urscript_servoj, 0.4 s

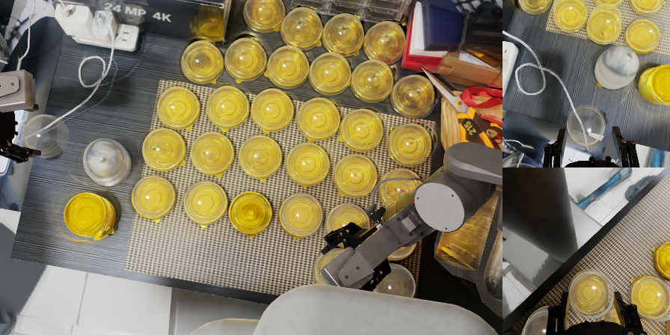R joints 59 51 -101 -116 6 13 54, 173 -62 49, -32 39 -86, 77 64 0, 61. L joints -14 75 35 -77 -18 -8 -67, 347 419 62, 8 -49 -87, -99 -17 0, 64. Camera 93 69 1116, 20 1 -98, 6 -100 0
servoj([1.0236, 0.8974, -1.7571, -2.0227, 0.1023, 0.2356, 0.9405]) # right
rq_move(34) # right
servoj([-0.2396, 1.3177, 0.6132, -1.3434, -0.3191, -0.1463, -1.1767]) # left
rq_move(22) # left

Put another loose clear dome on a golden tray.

servoj([1.0263, 0.8975, -1.7599, -2.0163, 0.1001, 0.2269, 0.9450]) # right
rq_move(40) # right
servoj([-0.2528, 1.3027, 0.6136, -1.3215, -0.3125, -0.1505, -1.1829]) # left
rq_move(0) # left
